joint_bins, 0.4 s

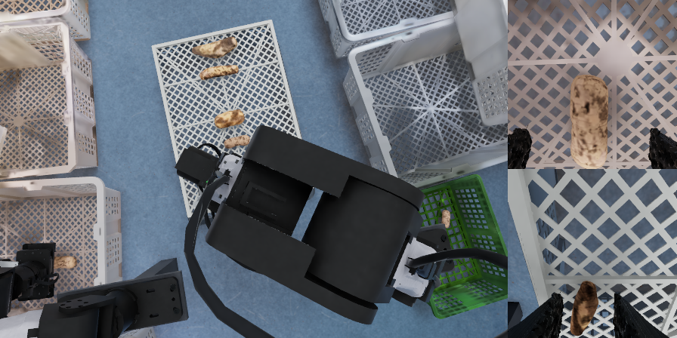R joints 55 127 51 -18 3 -37, 167 -15 168, 0 -11 -99, 100 3 0, 35. L joints 76 151 43 31 -2 -4, 64 505 63, 3 21 -98, 99 -15 0, 77. Camera 143 -17 862, 9 -2 -100, -17 -98 1

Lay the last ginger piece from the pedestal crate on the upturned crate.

129 129 130 126 129 129 95 128 141 137 132 128 128 210
